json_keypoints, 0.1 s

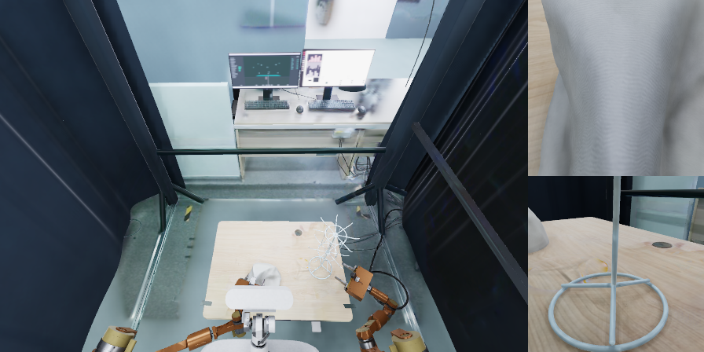R 489 -420 90, 58 82 -1, 82 -58 0, 84. L 444 52 83, 78 -24 -58, -29 -96 0, 84. Camera -45 -28 1450, 68 3 -73, 2 -100 -2
{"right": {"points": [419.7, -517.7, 91.2, 446.6, -389.8, 89.5, 531.2, -449.5, 89.7]}, "left": {"points": [350.8, 80.6, 152.4, 429.0, 2.6, 82.5, 459.4, 101.9, 82.9]}}

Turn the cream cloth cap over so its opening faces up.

{"right": {"points": [419.8, -517.7, 91.2, 446.6, -389.9, 89.4, 531.3, -449.6, 89.5]}, "left": {"points": [352.3, 80.0, 149.9, 431.1, 2.3, 80.3, 461.4, 101.6, 81.1]}}
